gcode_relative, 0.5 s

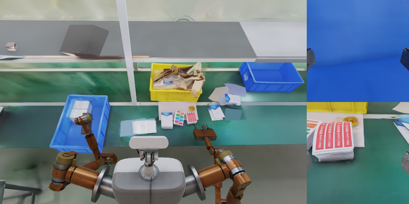R 439 -434 92, 89 0 -45, 0 -100 1, 84. L 437 457 123, 34 -1 -94, 94 1 34, 84. Camera -162 -3 1380, 55 -3 -84, -2 -100 2

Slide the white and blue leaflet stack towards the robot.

T1 G91 G1 X61.2 Y116.5 Z10.9 A0.6 B14.4 C-0.6 S78.7
T2 G91 G1 X-0.2 Y-0.5 Z0.0
